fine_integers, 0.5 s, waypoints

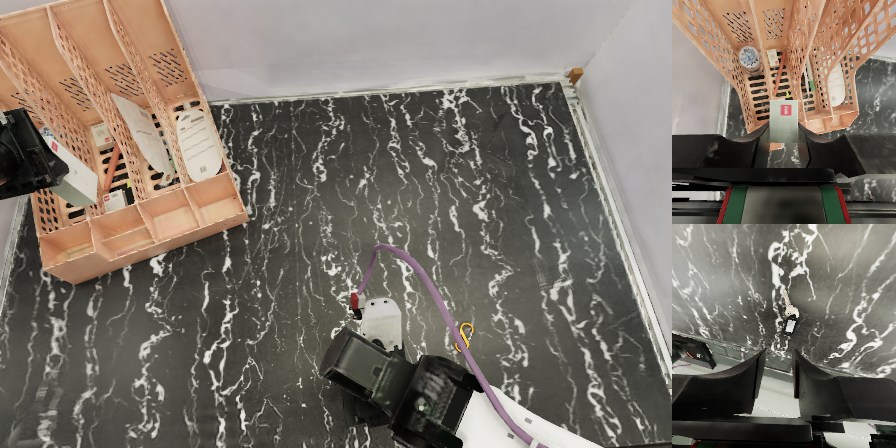R 157 -38 74, 19 20 -96, 8 -98 -19, 40. L 501 389 218, 73 2 -69, 12 -99 10, 34. Camera 156 4 750, 38 -3 -92, -8 -100 0
15715,-3848,7447,-29277,-970,-2976,3972,50052,38946,21771,28375,2383,12285,3447

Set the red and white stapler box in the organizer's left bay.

15726,-4350,5443,-29955,546,-865,3936,50762,43232,20877,29248,3846,13057,0
